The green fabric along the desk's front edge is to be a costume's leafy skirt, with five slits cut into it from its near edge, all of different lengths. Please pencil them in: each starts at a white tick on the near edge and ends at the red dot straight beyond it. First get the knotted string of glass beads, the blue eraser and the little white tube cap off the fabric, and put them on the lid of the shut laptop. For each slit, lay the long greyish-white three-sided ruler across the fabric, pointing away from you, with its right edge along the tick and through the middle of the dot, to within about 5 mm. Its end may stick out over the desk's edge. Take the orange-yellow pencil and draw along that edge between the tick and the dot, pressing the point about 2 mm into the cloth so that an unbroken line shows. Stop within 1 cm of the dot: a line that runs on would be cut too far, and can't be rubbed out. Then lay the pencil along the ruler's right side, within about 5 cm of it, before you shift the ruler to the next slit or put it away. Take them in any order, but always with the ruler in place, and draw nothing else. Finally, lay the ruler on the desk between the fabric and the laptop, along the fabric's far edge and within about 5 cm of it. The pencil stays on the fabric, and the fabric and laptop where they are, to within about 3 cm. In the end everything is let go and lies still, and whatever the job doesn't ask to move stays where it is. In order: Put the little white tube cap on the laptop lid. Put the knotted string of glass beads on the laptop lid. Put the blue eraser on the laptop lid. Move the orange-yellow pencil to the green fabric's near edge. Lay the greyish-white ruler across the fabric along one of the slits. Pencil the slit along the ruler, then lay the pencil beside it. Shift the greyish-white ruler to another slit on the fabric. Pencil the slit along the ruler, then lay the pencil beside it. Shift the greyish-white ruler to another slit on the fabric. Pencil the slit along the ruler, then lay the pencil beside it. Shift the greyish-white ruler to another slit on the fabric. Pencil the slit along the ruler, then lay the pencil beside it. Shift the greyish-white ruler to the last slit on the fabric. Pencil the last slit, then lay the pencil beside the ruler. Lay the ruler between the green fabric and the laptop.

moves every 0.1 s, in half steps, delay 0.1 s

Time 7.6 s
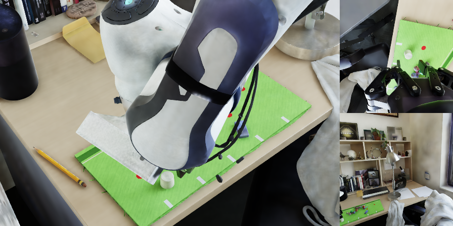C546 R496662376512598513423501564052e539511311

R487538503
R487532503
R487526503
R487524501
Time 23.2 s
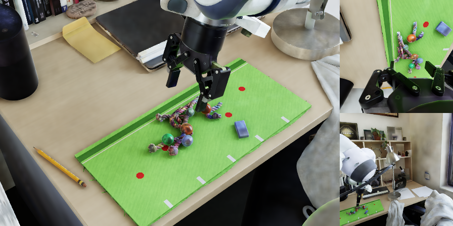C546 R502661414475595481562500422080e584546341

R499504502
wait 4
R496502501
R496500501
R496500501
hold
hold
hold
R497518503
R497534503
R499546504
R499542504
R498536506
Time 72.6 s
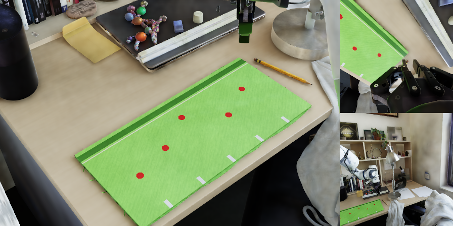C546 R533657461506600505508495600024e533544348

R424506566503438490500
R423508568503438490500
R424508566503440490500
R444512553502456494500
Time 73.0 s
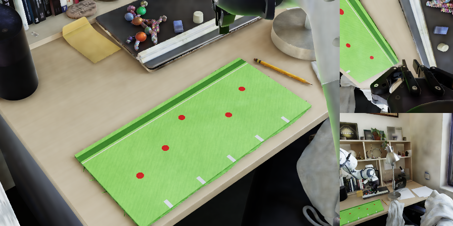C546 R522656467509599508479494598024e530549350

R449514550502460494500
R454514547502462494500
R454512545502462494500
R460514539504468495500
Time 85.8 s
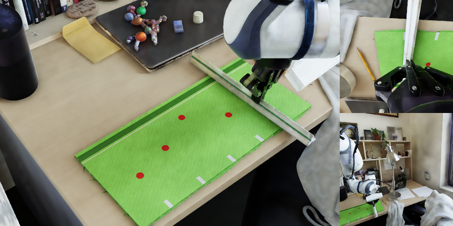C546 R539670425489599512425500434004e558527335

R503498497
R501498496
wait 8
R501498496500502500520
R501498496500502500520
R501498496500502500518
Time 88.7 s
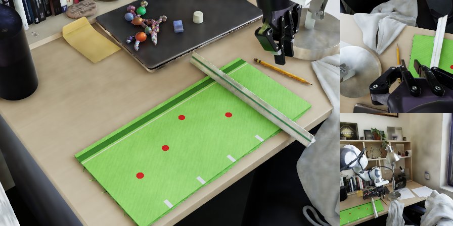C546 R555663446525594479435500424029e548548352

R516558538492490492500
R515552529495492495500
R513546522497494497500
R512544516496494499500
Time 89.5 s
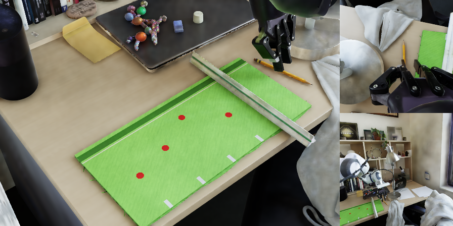C546 R556670450529593477437500423029e546558356

R512536510496494499500
R510530509498494499500
R510528509
R510526509
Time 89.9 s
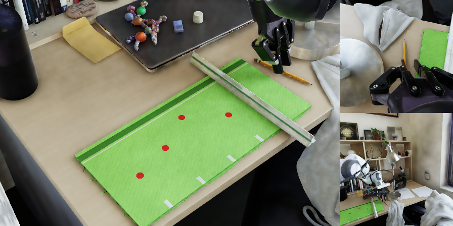C546 R556671450529593476437500422029e546560357

R510526507
R509526507
R507520506
R503512505
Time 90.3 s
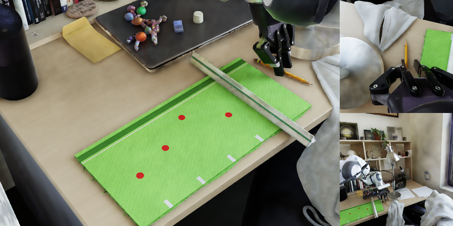C546 R557674450530592476439500421029e546562358

R501502504
R501498504
R499496502
hold
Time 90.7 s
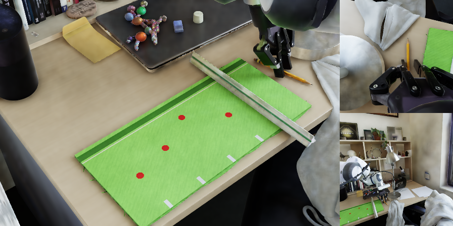C546 R558675451531592476439500421029e546563358

hold
hold
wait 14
R500498500500500500471
R500498500500500500471
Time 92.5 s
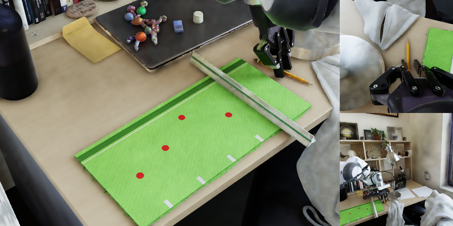C546 R558675451530592476439499421027e546563358

R500498500500500500475
R500498500500500500485
R500496500500500500494
R500496500500500500494
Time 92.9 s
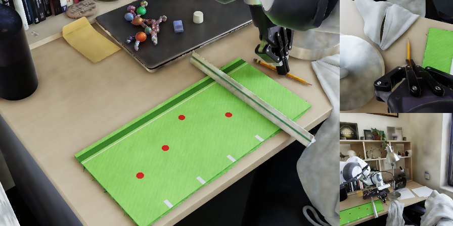C546 R558675451530592476439500421006e546563358

R501470498507504506494
R501444496513506512494
R494434476519510522494
R486432453525514530494
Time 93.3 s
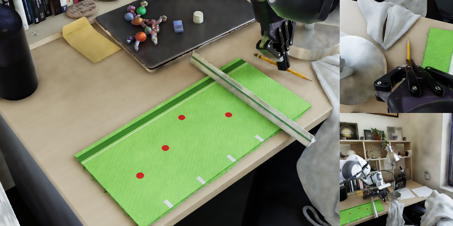C546 R558671453527594480439501421006e548559356

R477446425526516532494
R472458405526518532494
R468468391526518532494
R468472391527520530494
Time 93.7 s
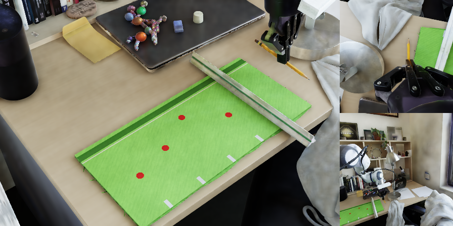C546 R555664447510599493434502425006e554541347

R478478415519516522494
R482476424517512519494
R484476439517510519494
R483478450517510519494
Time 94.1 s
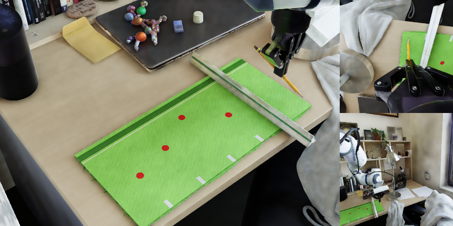C546 R551662435498600504428501430006e558529337

R490480462515508514494
R493486471511506511494
R493492481510504509494
R491496487510502509494
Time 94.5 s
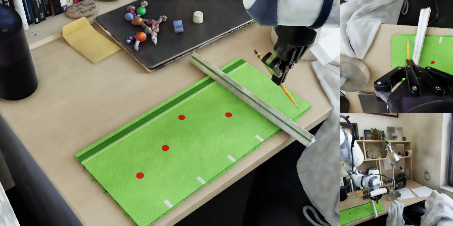C546 R548660427490599511425500434006e560523330

R492498492508502508494
R493498494508502508494
R495496496508504508494
R496494499509502507494
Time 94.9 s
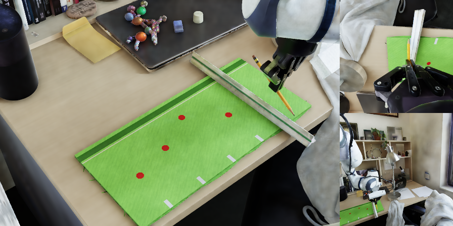C546 R547662424487598514425500434006e560522329

R499492504505502504494
R499490510
R500488515
R501488517
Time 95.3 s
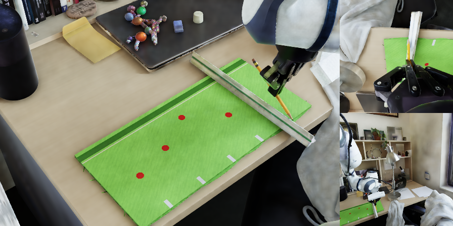C546 R546662423486598516424500435006e561521328

R501490517
R501490517
R500492516
R500494515
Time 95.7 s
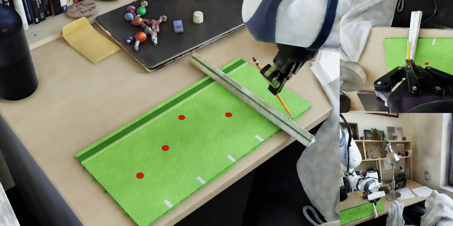C546 R546661423486598517424500435006e561521327

R499496512
R499500510
R498502506
R497504503
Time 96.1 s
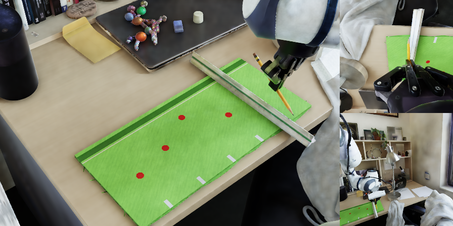C546 R547660424486597518424501435006e561521327

R498506501
R498506501
R498506501
R498506499
R498504499
hold
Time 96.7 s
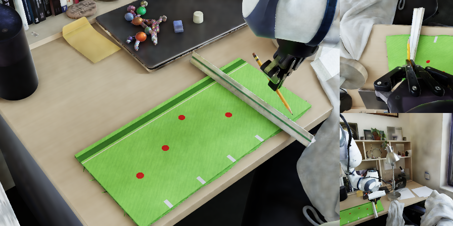C546 R546661425485597517424500435006e561521328

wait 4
R499504502
R497510503
R495512505
R494514507
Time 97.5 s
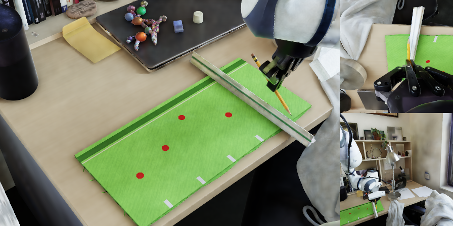C546 R546661425485597517424500435006e561522328

R495516509
R497512510
R500510508
R502506507
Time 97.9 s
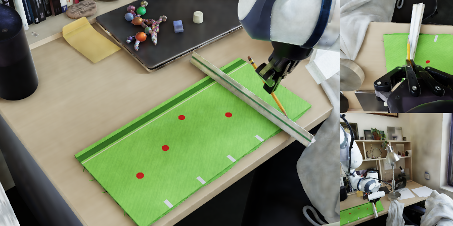C546 R544663425484597516425499434006e561523330

R505504505
R505504505
R505504505
R503502505
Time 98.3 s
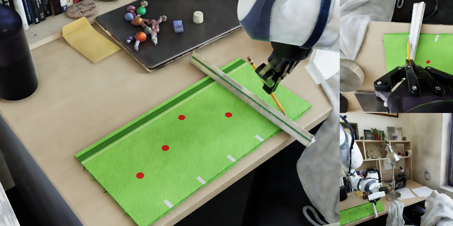C546 R544663426485597516425499434006e561523330

R501502504
hold
hold
hold
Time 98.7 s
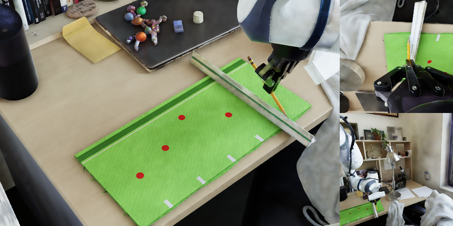C546 R544664426485597517424500435006e561524330

hold
hold
hold
R498502501
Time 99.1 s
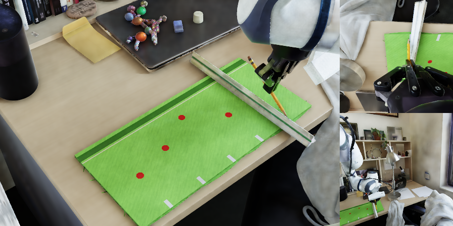C546 R545664426485597517424500435006e560524331

R496504505
R493506509
R493508510
R490508514
R490508514
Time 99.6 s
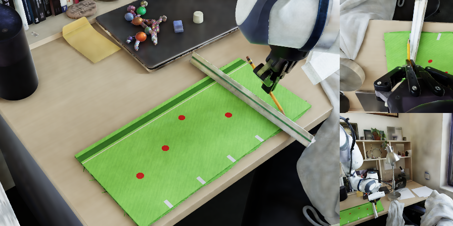C546 R544664427486597517424500435006e560524331

R487506515
R487506515
R487506515
R490506514
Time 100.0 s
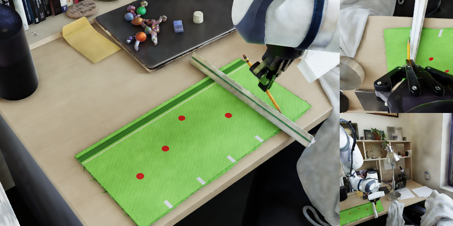C546 R542664429486597518424501435006e560525332

R490506514
R490506512
R489506511
R488506513
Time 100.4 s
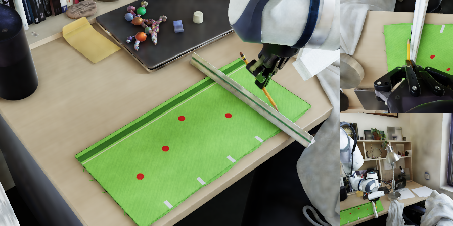C546 R541665431486597518424501435006e559526333

R488504513
R488506513
R489506511
R489506509
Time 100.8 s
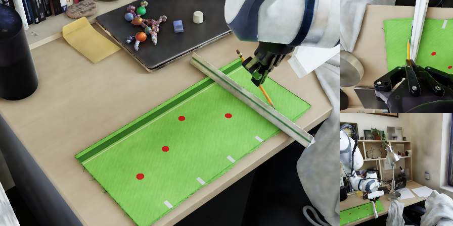C546 R539665433486597519424501435006e558527335

R489506509
R490506507
R490506507
R489506509
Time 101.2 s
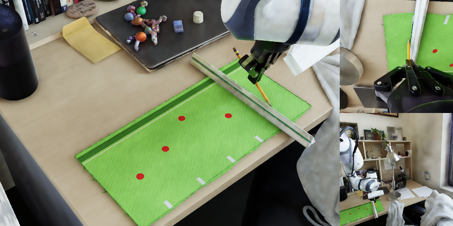C546 R538665435486597519424502435006e558527336

R489506509
R487506511
R487506509
R489506509
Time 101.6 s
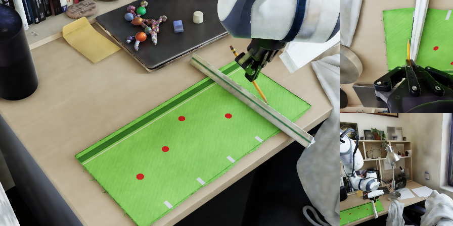C546 R536665436486597519424502435006e557528337

R489506509
R490506507
R490508507
R490506507
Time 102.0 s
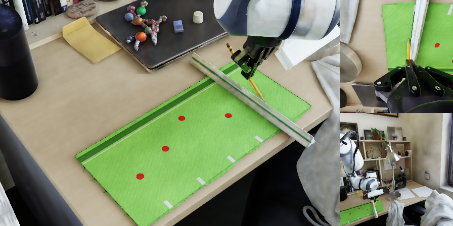C546 R535665438486597519424502435006e556529338

R489506509
R489506509
R487506511
R489508509
